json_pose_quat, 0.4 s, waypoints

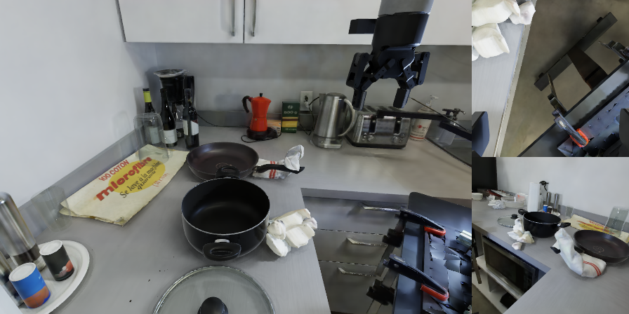R 323 -4 390, -3 0 -100, -68 -73 2, 85. Camera 276 533 504, 54 -71 -45, -79 -61 1
{"arm": {"position": [0.323, -0.004, 0.390], "rotation": [0.003, 0.930, -0.368, -0.014], "gripper": 0.085}}

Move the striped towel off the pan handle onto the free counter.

{"arm": {"position": [0.388, -0.045, 0.371], "rotation": [0.003, 0.916, -0.402, -0.012]}}
